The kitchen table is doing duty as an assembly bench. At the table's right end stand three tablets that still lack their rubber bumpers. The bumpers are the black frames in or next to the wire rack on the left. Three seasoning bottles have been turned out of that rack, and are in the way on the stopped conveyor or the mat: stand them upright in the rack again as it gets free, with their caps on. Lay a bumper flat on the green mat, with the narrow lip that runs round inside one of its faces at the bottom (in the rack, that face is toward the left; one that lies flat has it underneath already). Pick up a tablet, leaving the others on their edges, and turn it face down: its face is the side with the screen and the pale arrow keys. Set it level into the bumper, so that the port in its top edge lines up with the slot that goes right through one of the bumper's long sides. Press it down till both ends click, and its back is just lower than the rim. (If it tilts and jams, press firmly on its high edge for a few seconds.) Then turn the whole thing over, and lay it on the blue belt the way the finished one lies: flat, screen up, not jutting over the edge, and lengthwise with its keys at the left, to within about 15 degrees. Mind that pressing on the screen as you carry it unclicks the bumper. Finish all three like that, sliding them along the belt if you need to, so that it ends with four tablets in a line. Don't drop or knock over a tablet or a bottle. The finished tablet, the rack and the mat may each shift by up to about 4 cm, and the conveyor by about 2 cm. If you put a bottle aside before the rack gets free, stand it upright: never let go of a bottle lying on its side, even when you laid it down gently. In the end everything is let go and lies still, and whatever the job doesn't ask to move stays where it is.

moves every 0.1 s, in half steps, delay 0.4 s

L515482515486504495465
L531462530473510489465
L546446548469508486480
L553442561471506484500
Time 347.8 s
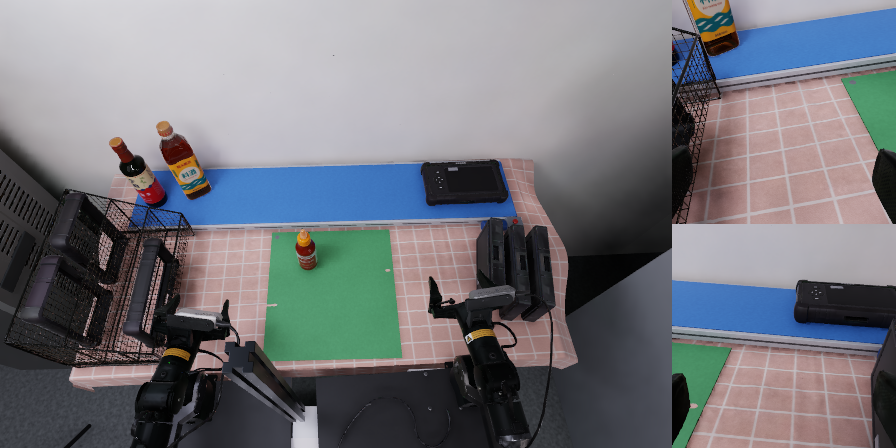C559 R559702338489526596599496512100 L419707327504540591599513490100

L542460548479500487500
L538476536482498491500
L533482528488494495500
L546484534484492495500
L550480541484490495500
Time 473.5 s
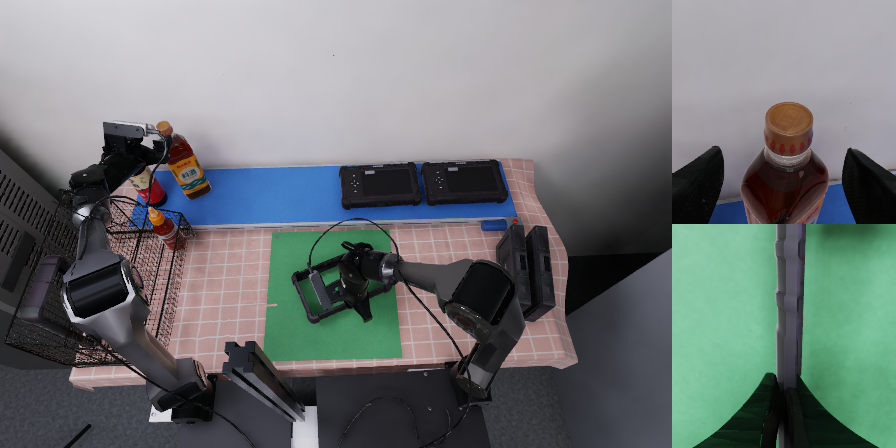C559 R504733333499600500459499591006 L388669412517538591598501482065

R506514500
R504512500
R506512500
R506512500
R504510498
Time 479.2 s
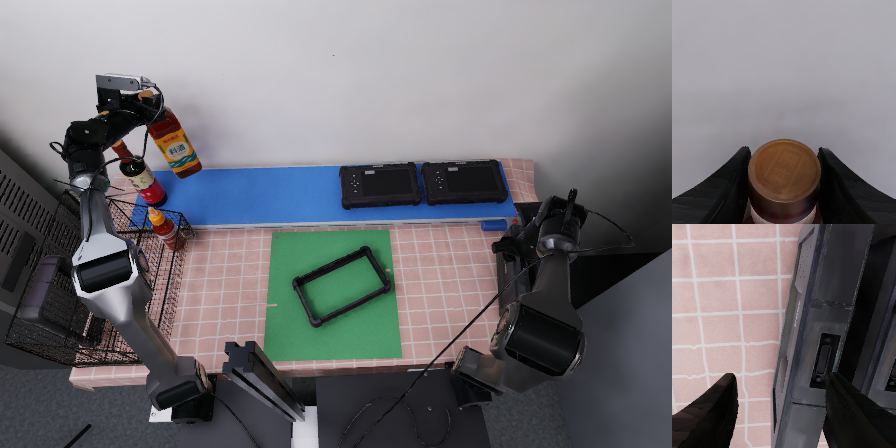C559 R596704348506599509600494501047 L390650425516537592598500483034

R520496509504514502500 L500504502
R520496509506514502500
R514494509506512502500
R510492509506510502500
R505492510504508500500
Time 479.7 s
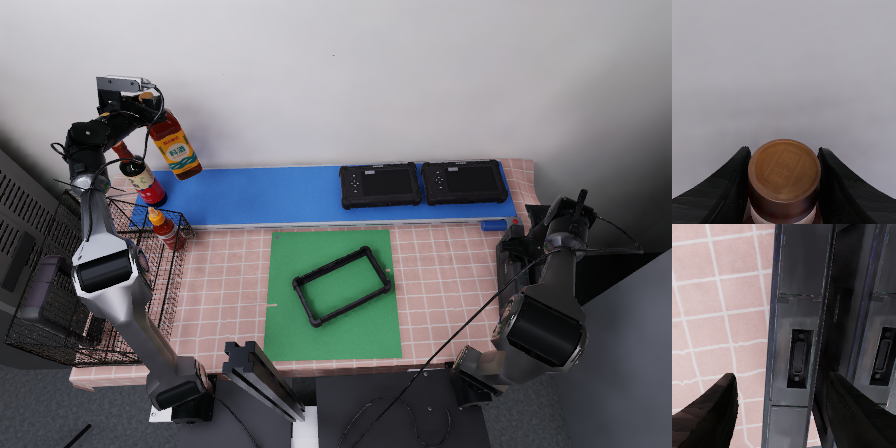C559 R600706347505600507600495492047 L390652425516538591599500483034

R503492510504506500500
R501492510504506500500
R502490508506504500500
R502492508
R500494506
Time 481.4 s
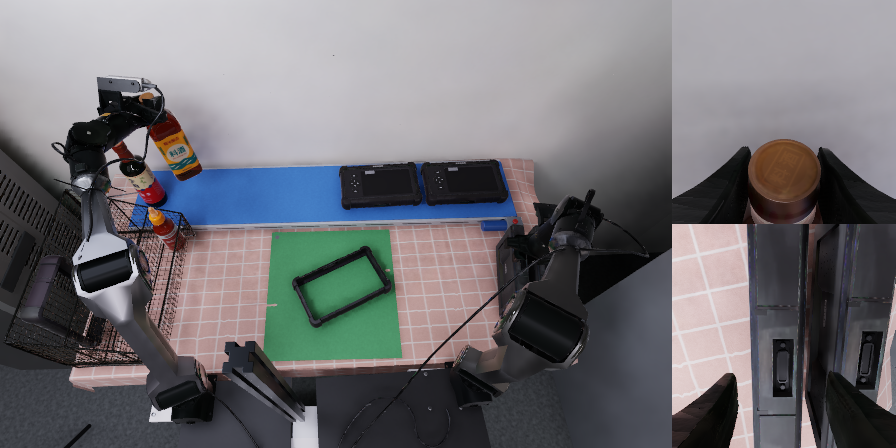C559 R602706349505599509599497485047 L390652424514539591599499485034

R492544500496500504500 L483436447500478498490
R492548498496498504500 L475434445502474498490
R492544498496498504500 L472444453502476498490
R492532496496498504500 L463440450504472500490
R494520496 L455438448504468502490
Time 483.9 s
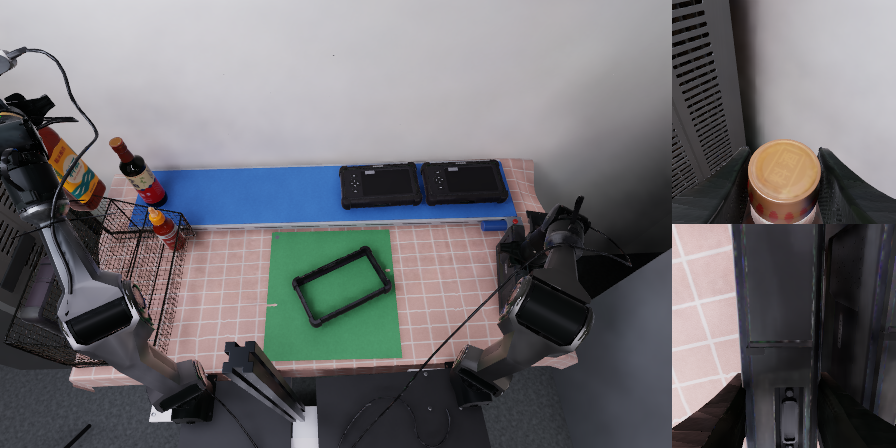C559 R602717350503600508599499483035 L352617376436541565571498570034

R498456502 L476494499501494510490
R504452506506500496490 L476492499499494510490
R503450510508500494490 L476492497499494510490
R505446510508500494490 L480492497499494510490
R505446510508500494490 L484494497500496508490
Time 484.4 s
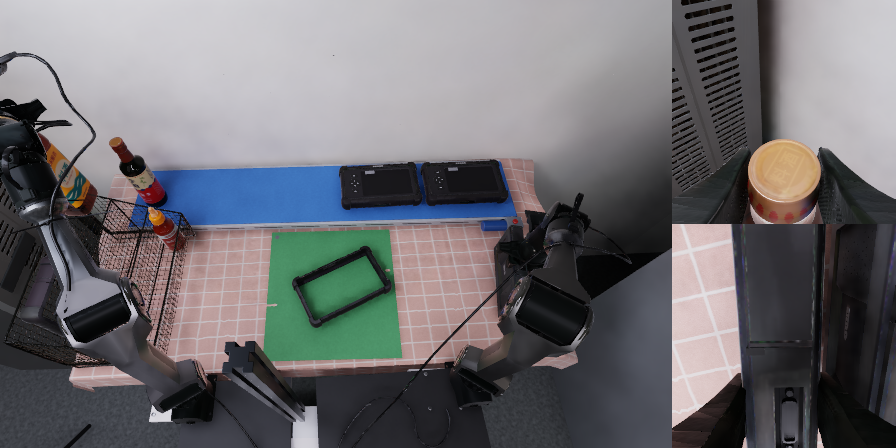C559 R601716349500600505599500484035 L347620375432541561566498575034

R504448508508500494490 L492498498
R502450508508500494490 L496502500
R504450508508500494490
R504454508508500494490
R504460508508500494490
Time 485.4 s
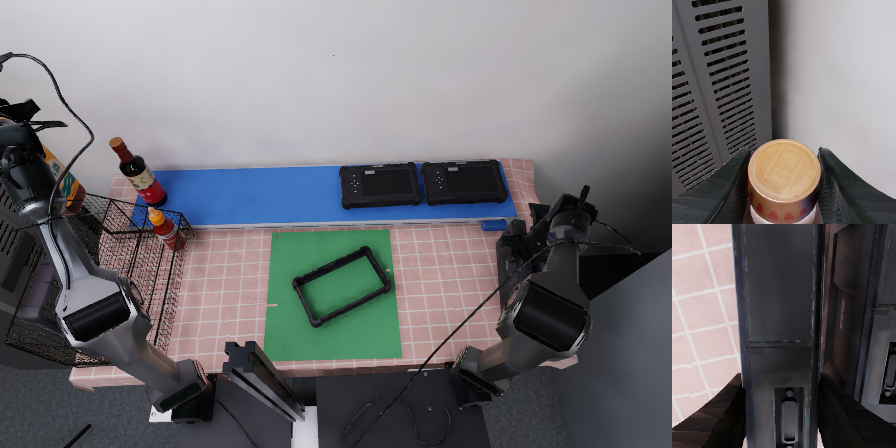C559 R600709349500600505599500484035 L344619375429538559564501577034

R504484504
R502494500
hold
hold
hold
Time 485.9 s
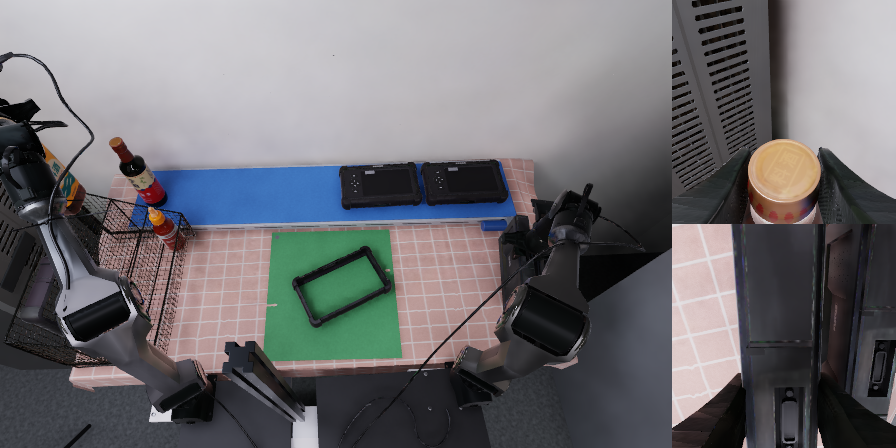C559 R601705350502600508599499484035 L344619375429538559564501577034

L500514500498500498490
L498526500496498498490
L498552502
L500566500
L502556500
L504554500
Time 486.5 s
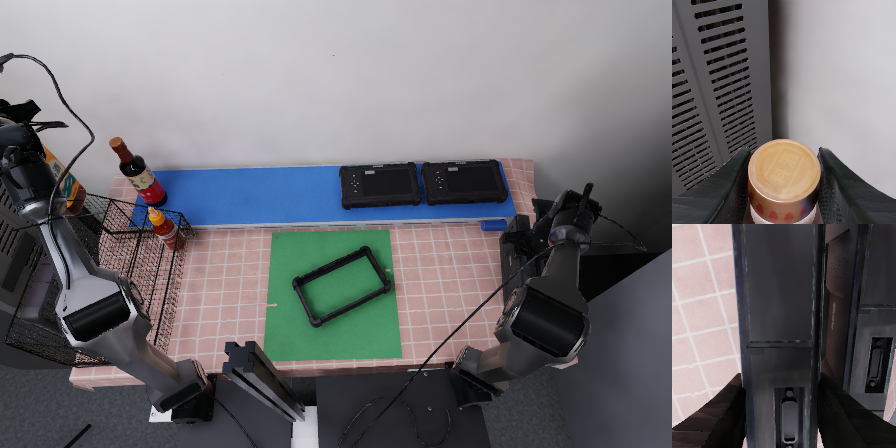C559 R601705350503600507599498484035 L344620375429539559564502577034

L506554500506502504490
L508544498506502504490
L506550498
L504556498504500502490
L504548498
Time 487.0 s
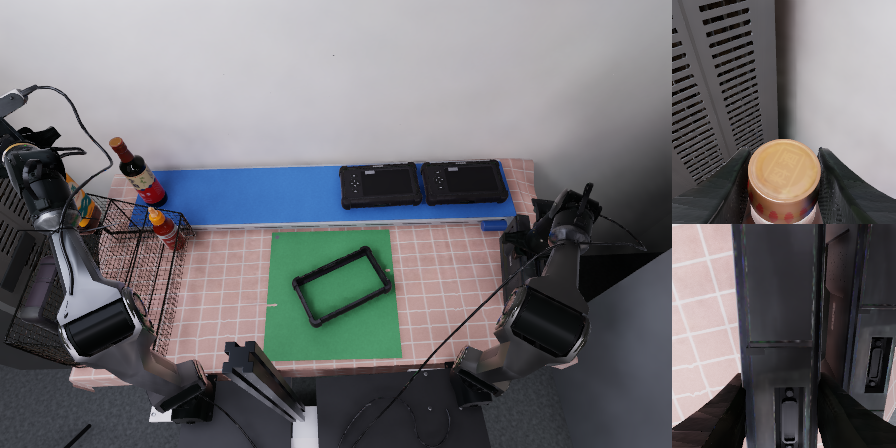C559 R601705350503600507599498484035 L343637374429543556563503578034

L504554498502500502490
L504558496500498502490
L502550494
L498552492500496504490
L497550488500494504490
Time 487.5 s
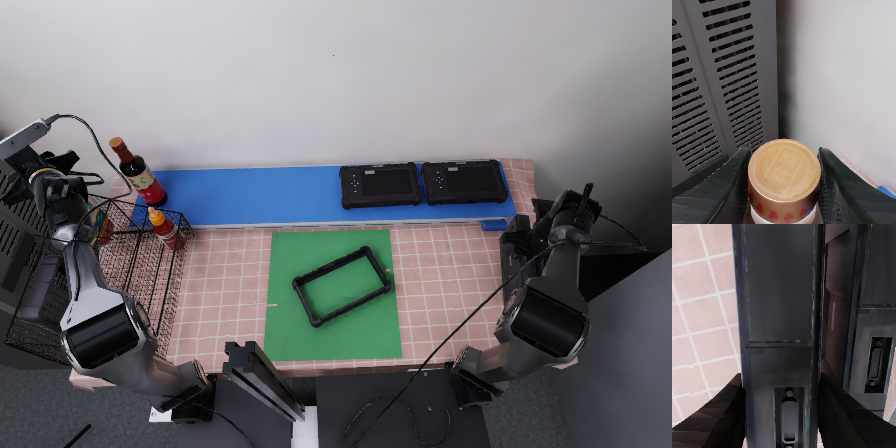C559 R601705350503600507599498484035 L343652374429543556563503578034

L495544488500494504490
L495534488500494504490
L493524488498492504490
L489518485498490504490
L487518483496488504490
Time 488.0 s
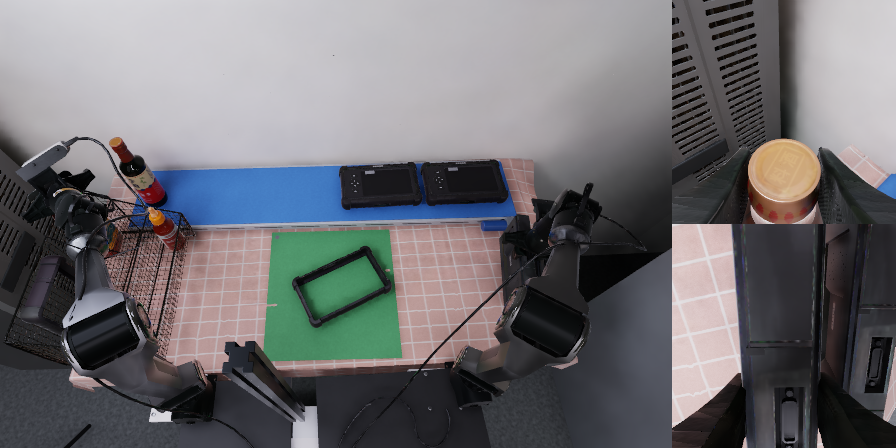C559 R601705350503600507599498484035 L343665373428542556562503578034

L485520481496488504490
L485514479496488504490
L485508479496488504490
L485508479496488502490
L489510483496488500490
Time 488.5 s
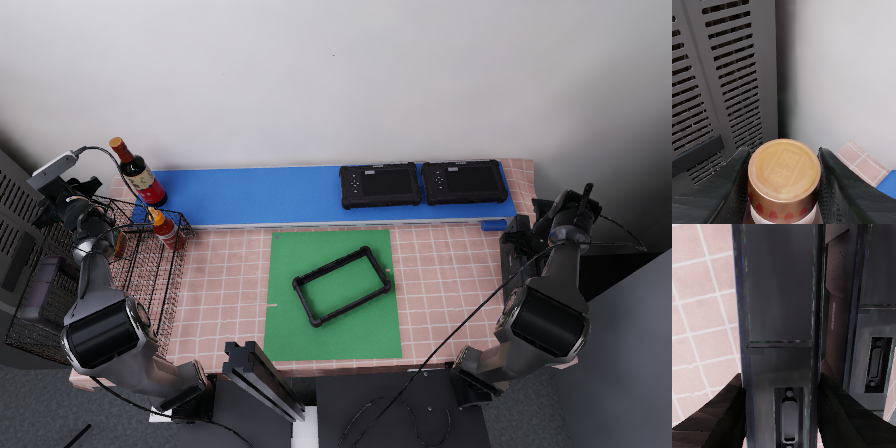C559 R601705350503600507599498484035 L343670373428540557563503577034

L491514487496490498490
L493514488496490498490
L493516490496492498490
L496518492498494496490
L496520492498494494490
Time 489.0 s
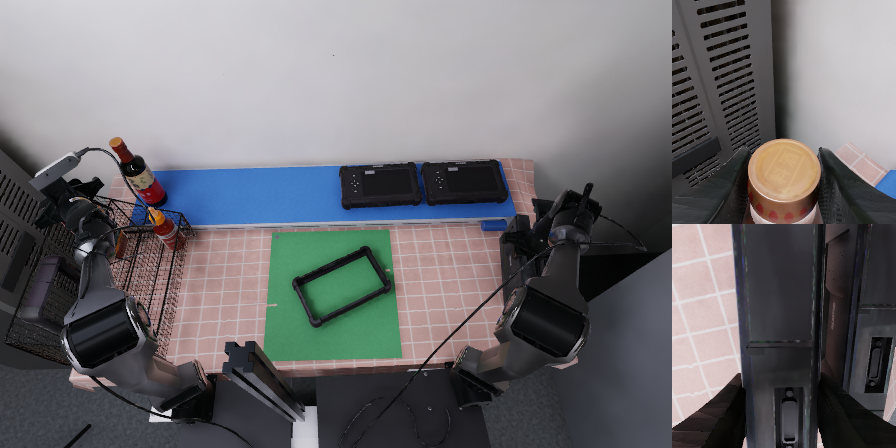C559 R601705350503600507599498484035 L344670374429539558564503577034

L493520490498492496490
L489518483496488496490
L487518481496486498490
L485518479494486498490
L483518479494484498490
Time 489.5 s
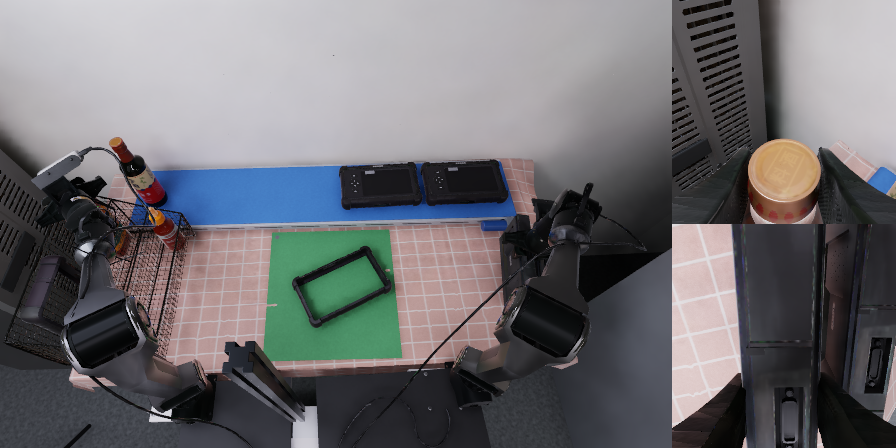C559 R601705350503600508599498484035 L345670376432539561567502574034

L485518479494486498490
L487516481494488498490
L489516485496490498490
L491514487496492500490
L492514492496496500490
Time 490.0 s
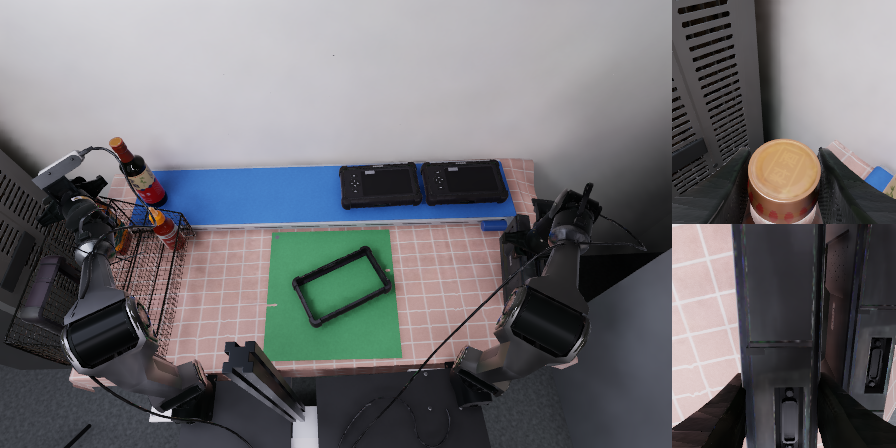C559 R601705350503600508599498484035 L345670376432539562567501574034

L496514494
L498512496
L498512496
L498512498
L498512498
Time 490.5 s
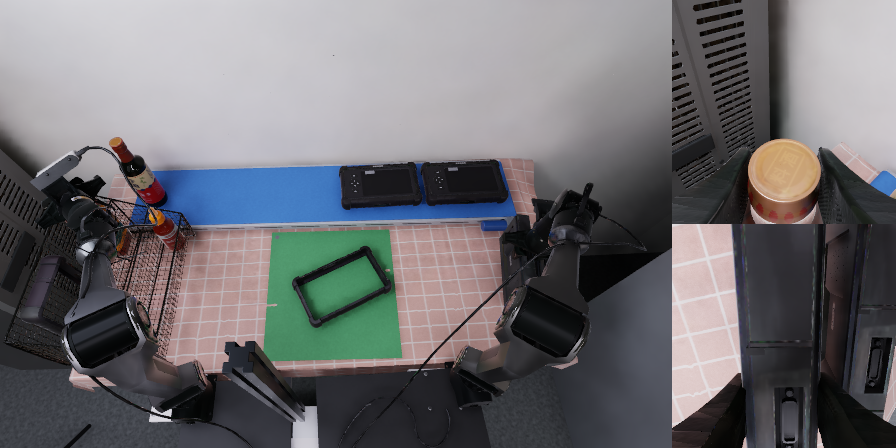C559 R601705350503600508599498484035 L345670375429540559564500577034

L498510498
L498510498
L498510498
L498508498
L498508498
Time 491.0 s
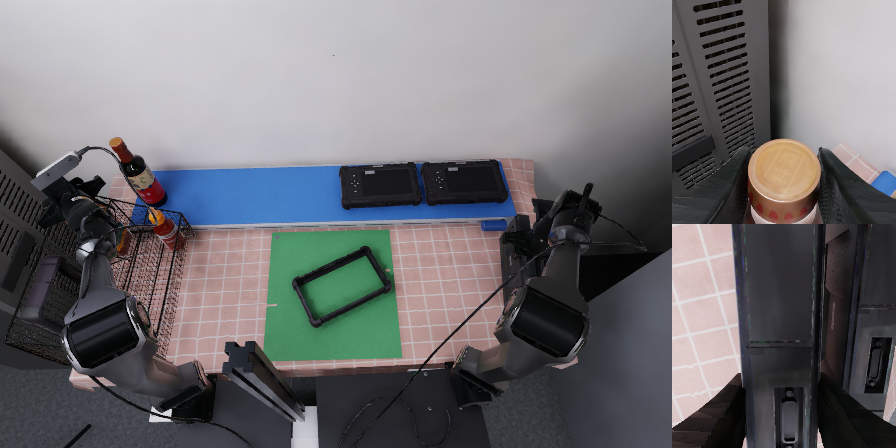C559 R601705350503600508599498484035 L345670374429539559564500577034

L498508498
L498508498
L498508498
L500506498
L500506498
R470494498506506506490 L500506498498500500527
R440488495509512513490 L500506498498500500527
R416484494513514519490 L500504500498498498521
R434488497511512517490 L502492506
R432490500511512519490 L502490508
R424488502511512521490 L502490508
R412486503515514523490 L502490508
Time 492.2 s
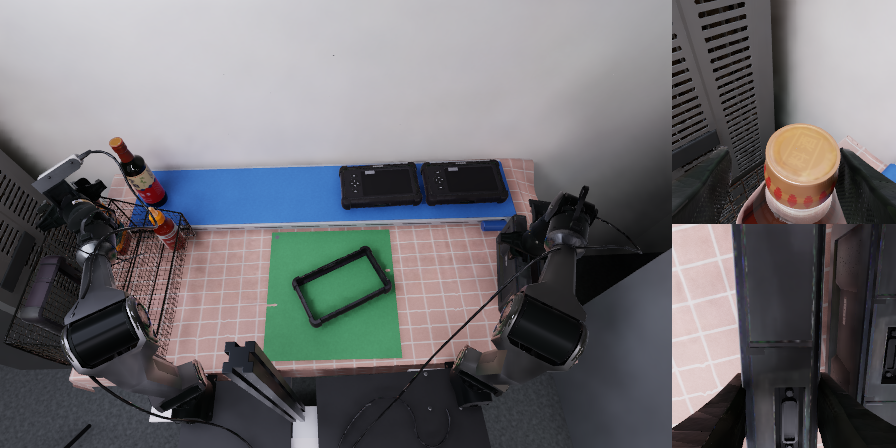C559 R596704349501599510598501481035 L344672373429541558564503577058

R432490504511510519490 L502490506
R433488511511512519490 L527478489504504502500
R429486516513512521490 L549468473502508504500
R417482520517514525490 L566462459500510506500
R433484519513512521490 L554470469500508504500
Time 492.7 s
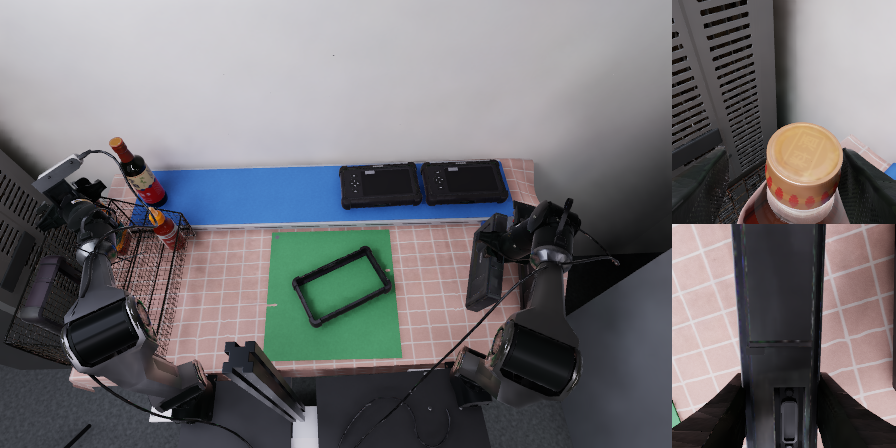C559 R581701349491598519596513474035 L344673373429542557563503577059

R431484518513512523490 L551478475498514508500
R425482520515514525490 L553482479495522512500
R413478524517516527490 L561480477495528518500
R407474523518516531490 L565478483495532520516
R407472521518516533490 L569480490497534520516
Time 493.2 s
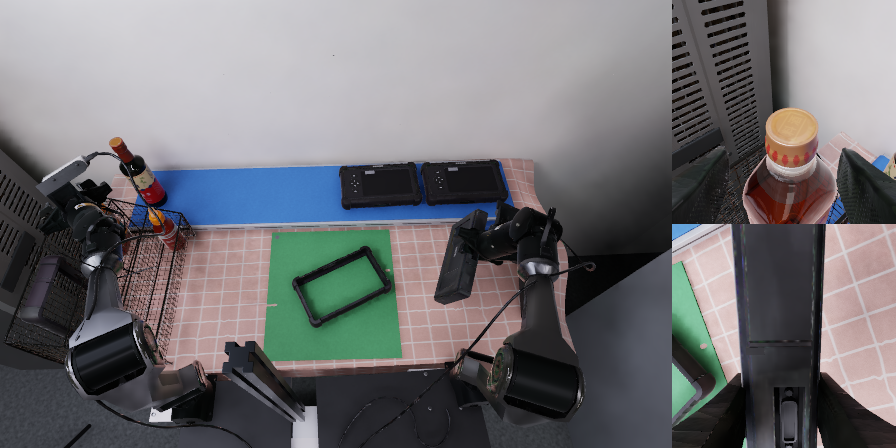C559 R567699350482595527591526469035 L352667368430539559566504575059

R415474520518516531490 L565482491497534520508
R415472518518516533490 L567484491499534522500
R413470518520518535490 L571484490499536522500
R425470518518516531490 L564488493499532520500
R423468520520516535490 L568488494499534524500
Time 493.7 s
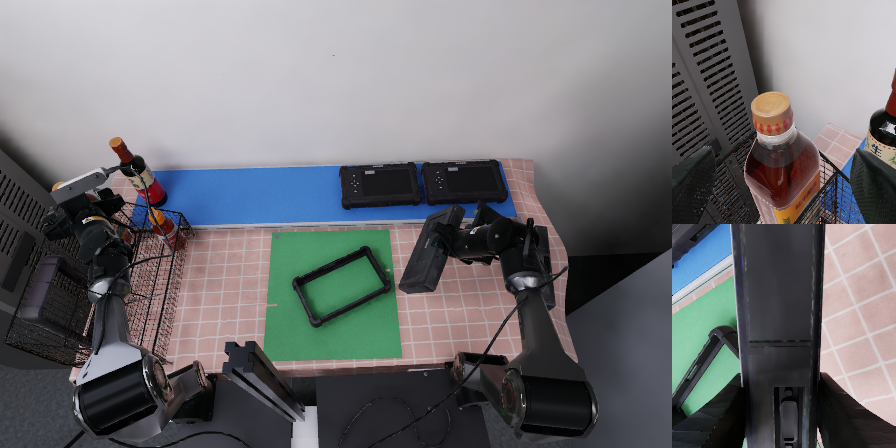C559 R550697352470588537583543465035 L362663363435535568575516564074

R419464522522516537490 L575490492499536524500
R433466521520514533490 L564490493499532520500
R431462522520516535490 L569490492499534524500
R425458524522516539490 L575492490501536526500
R441460525520514533490 L562494493501530520500
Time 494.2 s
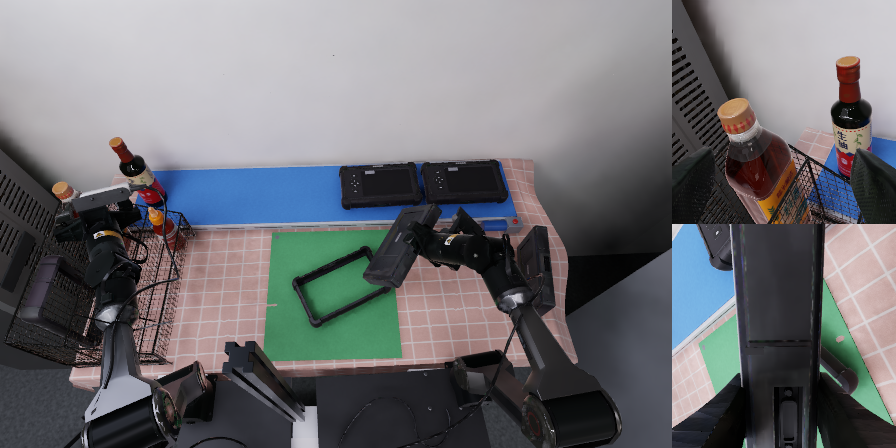C559 R534694353459577548571560464035 L373661361446528579583527548075

R441456525522514535490 L569496492501532522500
R435454527524514539490 L579498490501536528500
R425450524528514545490 L591500487502542532500
R423448524527514549490 L597502487502544534500
R429444524529514550490 L597504487504544536500
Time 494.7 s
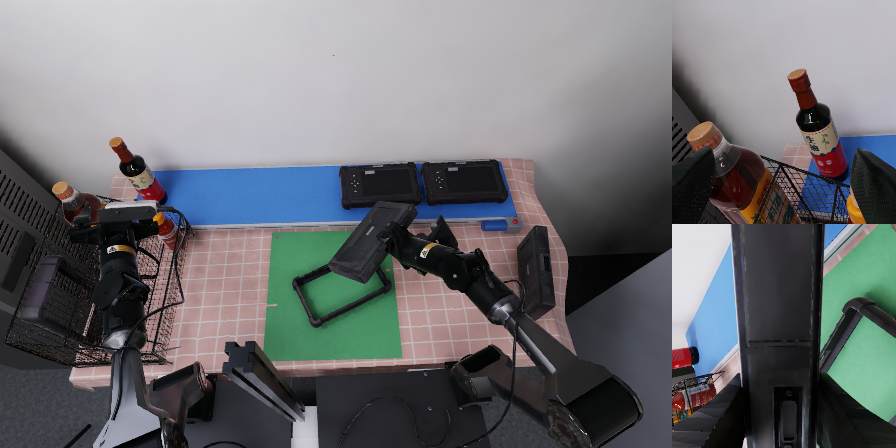C559 R519692354448563557554577465035 L384660359458521588586541531075

R435440527527516551490 L597504485506542534500
R439438527527514553490 L595506485506542532500
R441436525529512556490 L593506483508542532500
R443436521531510554490 L593508483508542532500
R445436515531508554490 L593510481508542534500
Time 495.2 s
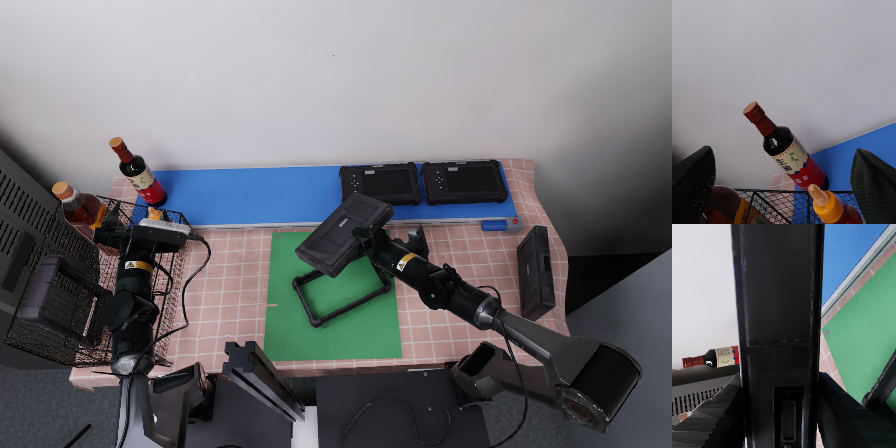C559 R503688355437541566530591472035 L400660356477514596579561510075

R463442512526506539490 L593510481508542532500
R484448509521504527490 L591508479510542531500
R496456506517502515490 L591512479508542532500
R498460506515502511490 L589514477510542533500
R500462506516502509490 L587514475510542533500
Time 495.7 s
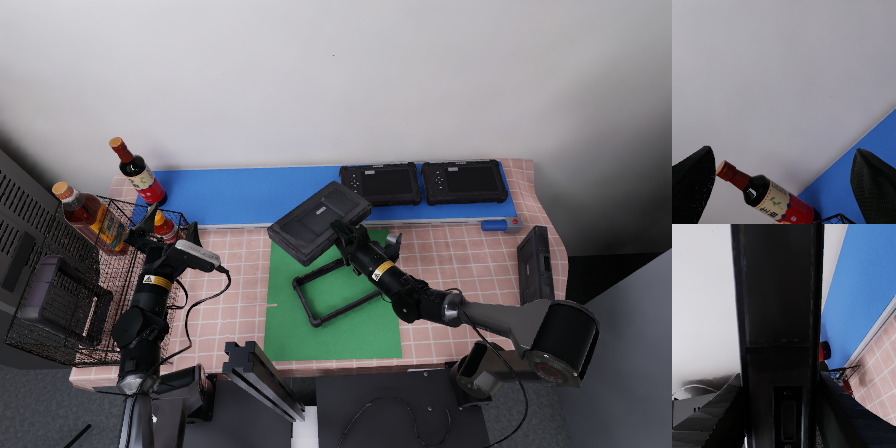C559 R491684357434514574500598481035 L416661353501508600562578493075

R500464508516504509490 L587516475510542533500
R500466506514502509490 L588518473510542533500
R500474504510502507490 L586522472510542533500
R498482502506502504490 L582526472510542531500
R498488502 L579528474508542530500
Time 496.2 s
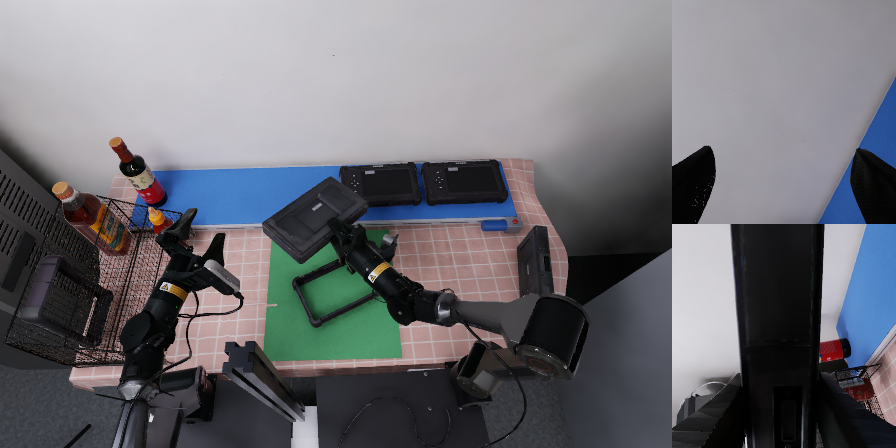C559 R490682358434507574494599485035 L432664350525506597539590484075

R498494502 L557520479505530520500
L551520481505528518500
L549518481505528518500
L549518481507528518500
L539512482505522512500
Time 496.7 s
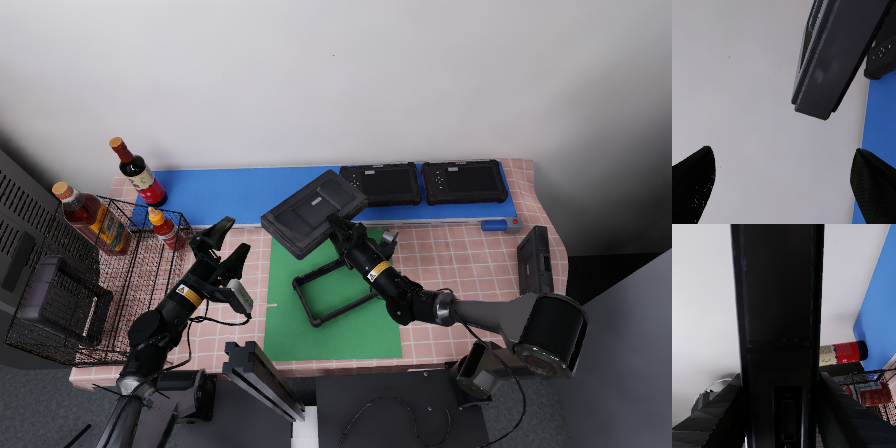C559 R489678358434501575491599490035 L447667346547508588514598484075

L533508484504520508500
L531508486504518508500
L531506486504518508500
L531504486504518506500
L529502485504516506500
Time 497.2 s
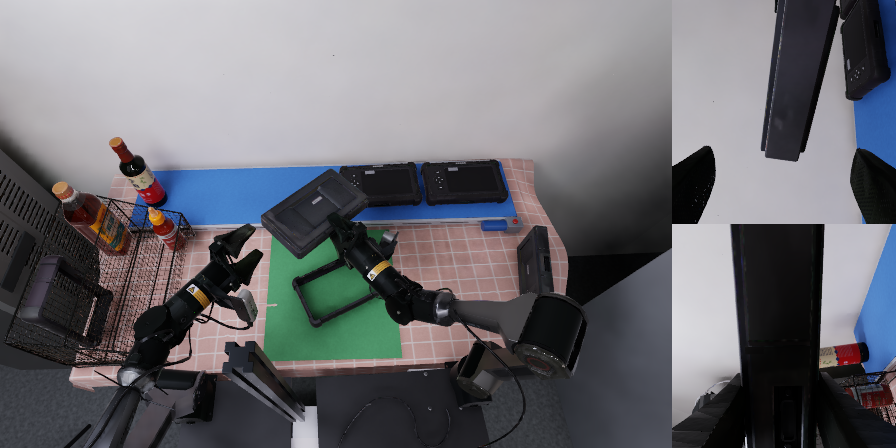C559 R490678359435502576490599490035 L455671344558512581499599486075

L529502485504516506500
L527502485504516506500
L519500489504512504500
L514498491502510500500
L513496491502508498500
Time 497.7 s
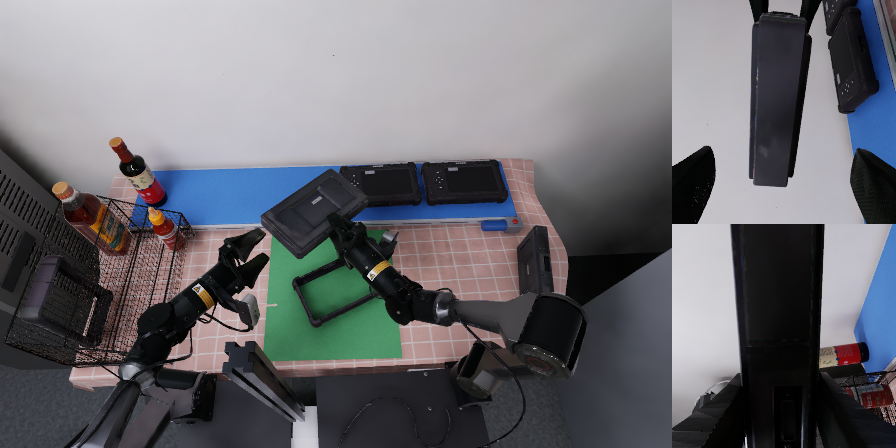C559 R490678359435502576490599490035 L459673343563515576492599487075

L512496493502508498500
L510496493502506498500
L510496493500506498500
L508496494
L504496496
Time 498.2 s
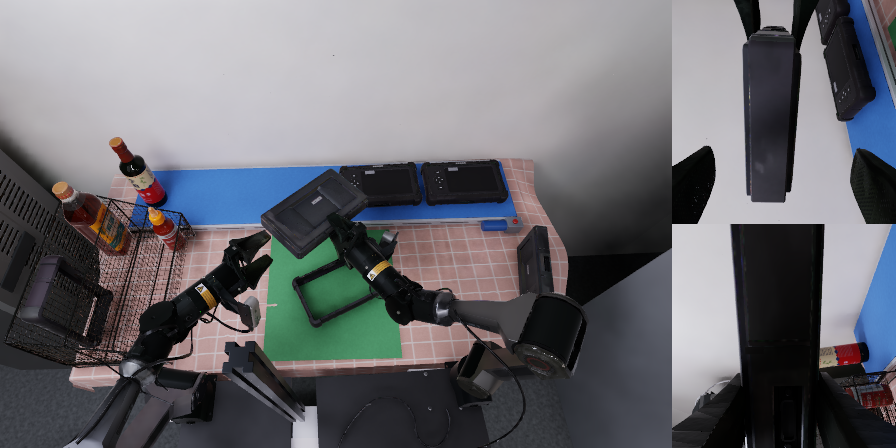C559 R490678359435502576490599490035 L460674342565516574488599489075

L504498496
L502498500
hold
hold
hold
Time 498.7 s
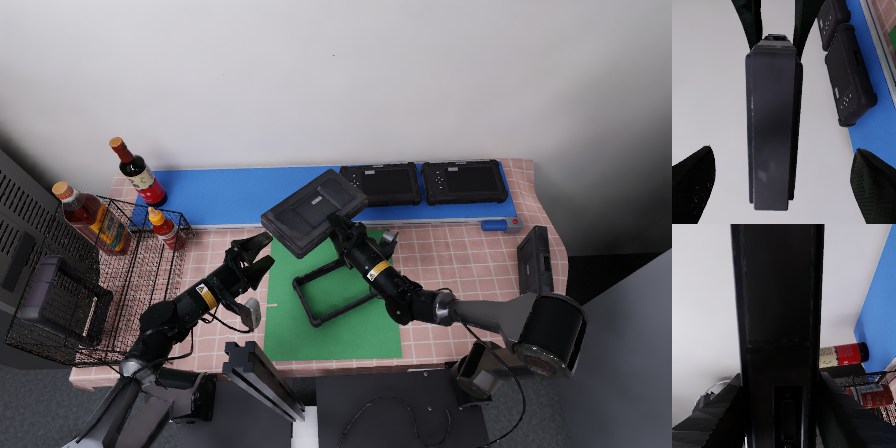C559 R490678359435502576490599490035 L462673341567515572489599490075

hold
L507498512
L519494525502500500500
L513494523
L513496527504498500494
L513498527504498500494
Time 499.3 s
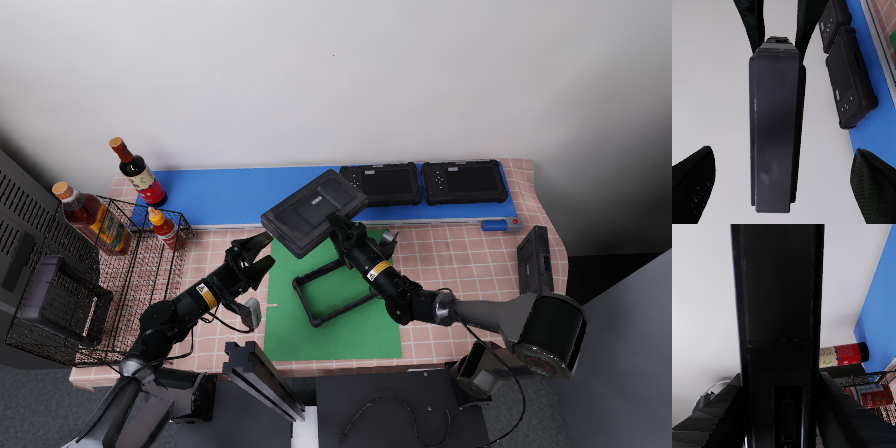C559 R490678359435502576490599490035 L462673341568515572489599489075

L515498525
L509498518
L507500516502496500486
L507500514502496500486
L507500516502498500493
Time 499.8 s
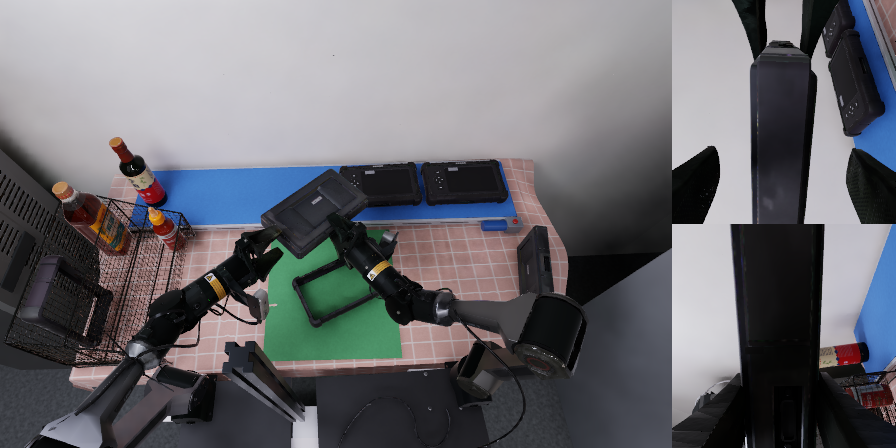C559 R490678359435502576490599490035 L466673345569515571489599490070

L507500516
L509500514
L509498511
L504496506
L500498506
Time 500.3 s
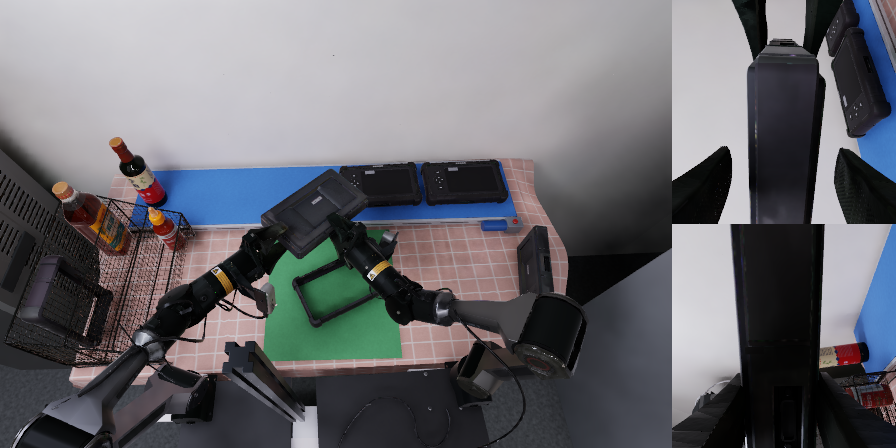C559 R490678359435502576490599490035 L468673349569515571489599490056

L498498504502498500460
L498498502502498500460
L498498502502498500460
L498500502500498502466
L498500500500498502466
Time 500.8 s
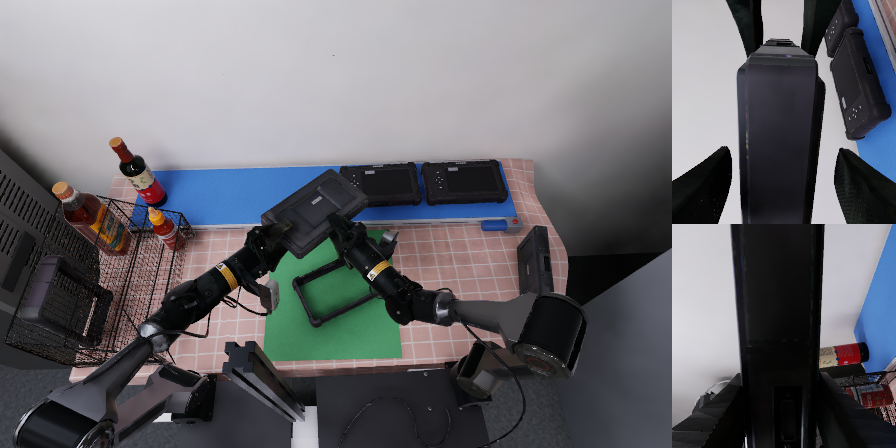C559 R490678359435502576490599490035 L470674350569515571489599490049

L498502500500498500466
hold
hold
hold
hold
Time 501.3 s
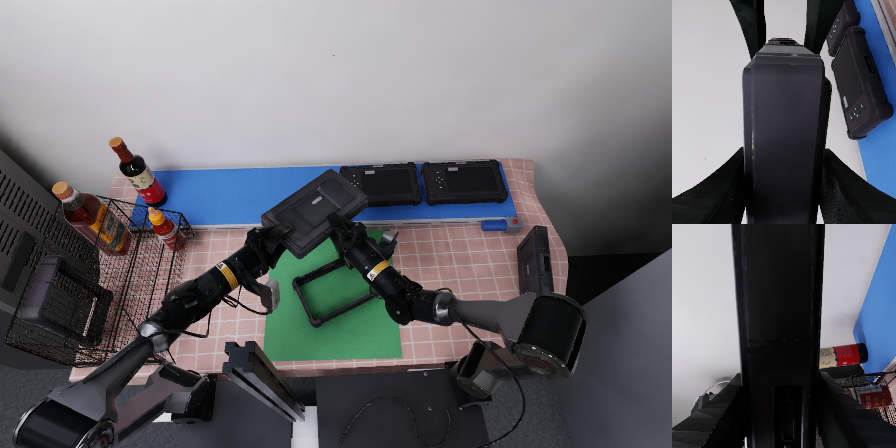C559 R490678359435502576491599490035 L470674350569515571489599490035

hold
R500498500500498500540
R500498500500498500540
R500502498500498500538
R500508498498498496518 L502490500
R500514498498500494500 L504484500
R500516498496500494500 L504484500
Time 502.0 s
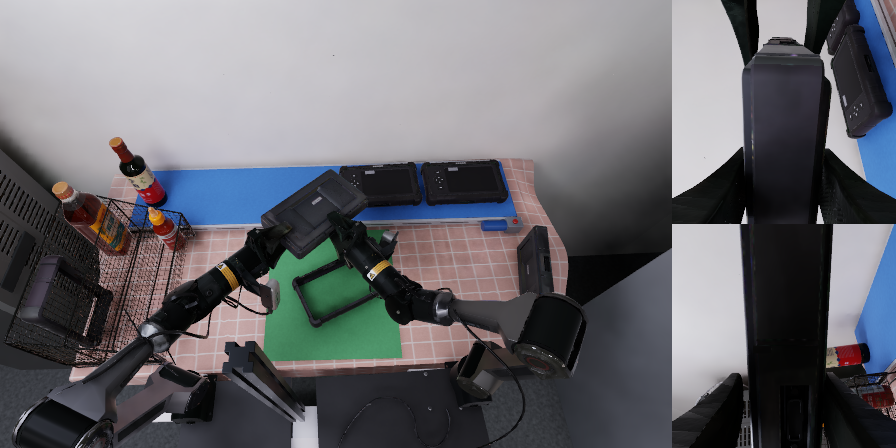C559 R490677359435501576490599490051 L470674350568516572488599489035

R500516498496500494500 L504484500
R500514498496500494500 L504484500
R500514500 L504486500
R500514500 L504488500
R519518477494500494500 L502488500
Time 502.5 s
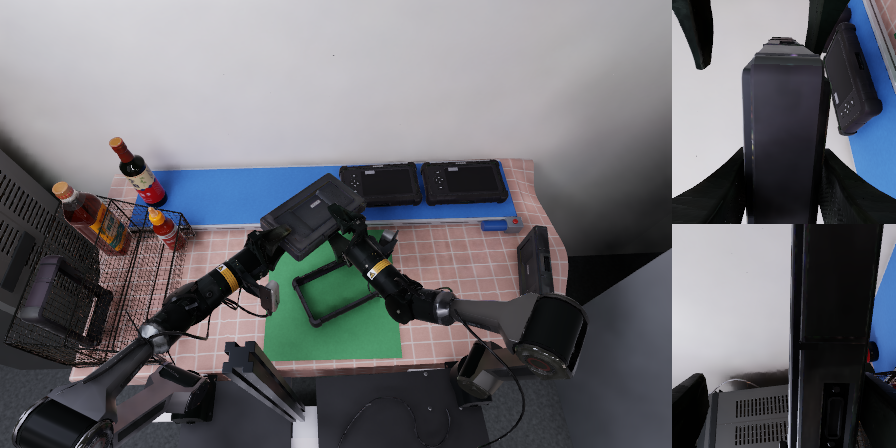C559 R489676359435499576488599491079 L469676350567517572488598488035

R538522456492498492500 L502488500
R555526439493498488500 L502490500
R544528456493500488500 L500494500
R534534468489494473500 L502494500
R527542473486490459500 L502492498
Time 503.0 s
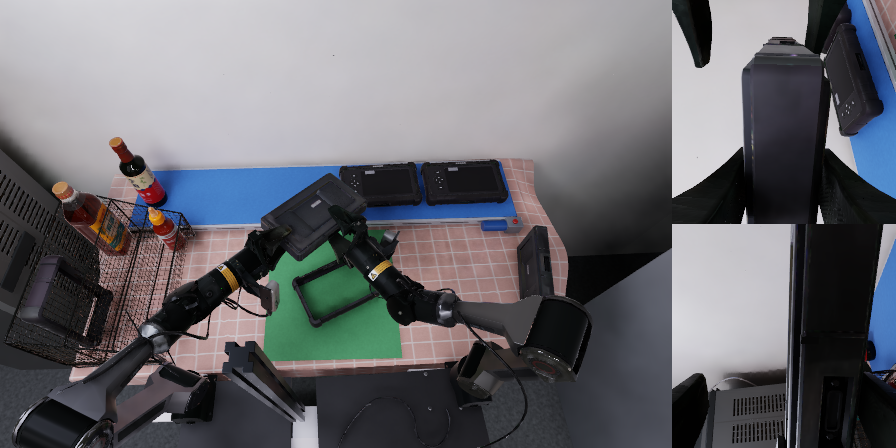C559 R491675357434500575490599491080 L470676350568517572487599489035

R525548475485484449460 L502492498
R525548481485482447460 L502494498
R525542485487480449460 L506506492498504500490
R525542485487478449460 L509518486496508500490
R527542485485478449467 L511530481494510502490
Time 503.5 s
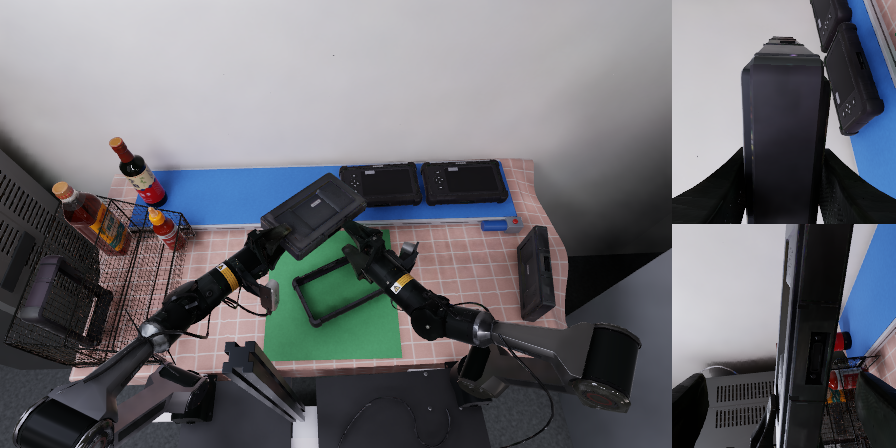C559 R499676348431510572502599489072 L469676351567517572487599488035

R529542487485476449485 L511540477490512501490
R533544488487474449500 L509548476488512503490
R537546488487472449500 L509550476488512503490
R539546488484470453500 L509548474488512501490
R541548490482470455500 L509546474488512501490
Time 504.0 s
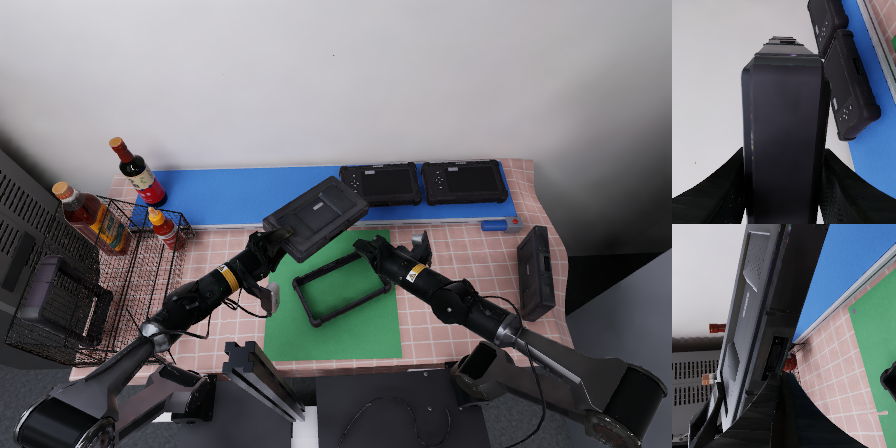C559 R505680346430536562535593485000 L471677349570518570486598488035

R542552494482468457500 L507544472488512501490
R546556498480468459500 L507546472488512501490
R548558504480466461500 L507546472486512501490
R550558509480466463500 L507546472486512503490
R551562515480464463500 L505546472486510503490
